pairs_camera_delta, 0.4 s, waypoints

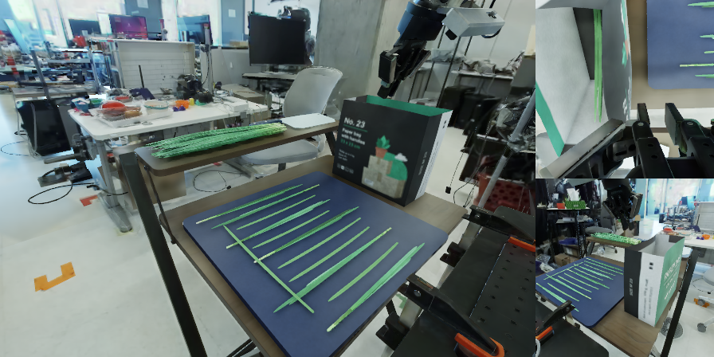R 263 -192 584, -14 70 70, -82 32 -47, 23. Camera 361, 4 -89 -46

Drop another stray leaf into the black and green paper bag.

position x=-106 y=+95 z=-79 rotation rx=-14.6 ry=+3.4 rz=-8.6 grip=-1
